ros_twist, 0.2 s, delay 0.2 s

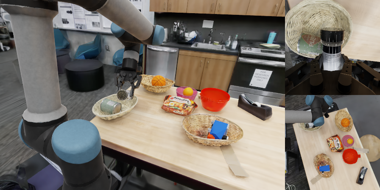R 338 106 112, -59 -25 -77, 39 -92 0, 45. Camera -182 -321 467, 74 48 -48, 55 -84 2

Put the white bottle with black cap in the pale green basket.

twist: {linear: {x: -0.001, y: 0.001, z: 0.002}, angular: {x: 0.00, y: -0.01, z: 0.01}}
gripper: {position: 0.005}
